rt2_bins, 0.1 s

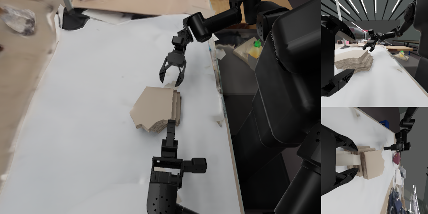R 396 -210 85, 28 85 -45, 95 -31 0, 61. L 390 41 132, -9 -95 -30, 2 30 -95, 94. Camera 422 440 894, 1 -54 -84, -100 -1 -1

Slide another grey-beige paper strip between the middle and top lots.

0 124 114 136 128 127 128 62 128 128 128 128 128 128 0
